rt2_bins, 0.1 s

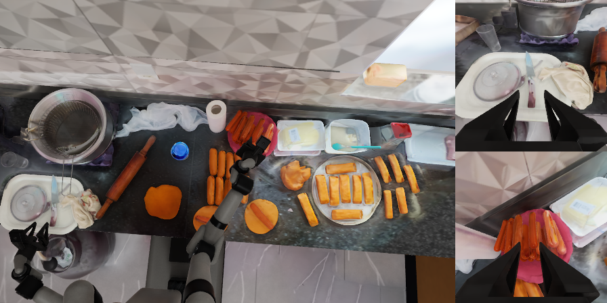R 626 -334 120, 79 -18 -59, -40 -87 -28, 33. L 242 488 95, 85 2 -53, 2 -100 0, 44. Camera 347 -238 1289, 19 1 -98, 6 -100 0

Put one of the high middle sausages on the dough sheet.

0 136 126 121 128 128 128 162 128 128 128 128 128 128 126
